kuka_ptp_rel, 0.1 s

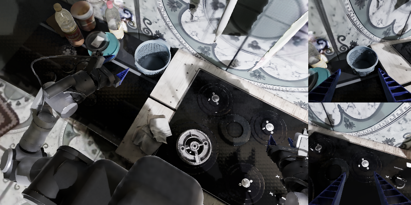R joints -19 -49 -26 -126 -63 90 -88, 446 -320 160, 74 25 -62, 34 -94 3, 61. L joints 14 42 31 -136 62 50 94, 420 332 152, 92 -24 -32, -26 -97 0, 82. Camera 115 3 959, 27 15 -95, 50 -87 0

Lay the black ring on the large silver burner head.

R: PTP_REL {A1 -2.00, A2 -2.00, A3 3.96, A4 3.65, A5 -2.95, A6 -1.13, A7 -4.51}
R: GRIP(53.1)
L: PTP_REL {A1 3.35, A2 0.20, A3 1.11, A4 0.82, A5 2.83, A6 0.06, A7 2.88}
L: GRIP(82.3)
